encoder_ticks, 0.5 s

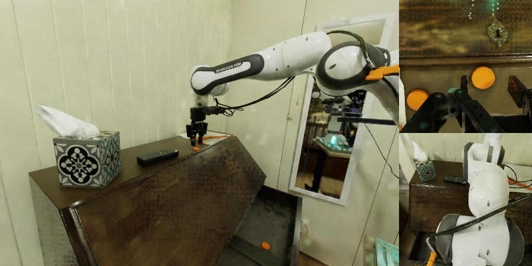R joints 0 35 8 -70 -5 105 -1, 722 74 420, -2 0 -100, -18 98 0, 55. Camera 190 591 634, 69 -69 -22, -70 -72 6
2054,2442,2136,1252,1994,3240,2033,55

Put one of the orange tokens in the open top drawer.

2049,2435,2134,1203,1993,3298,2037,55
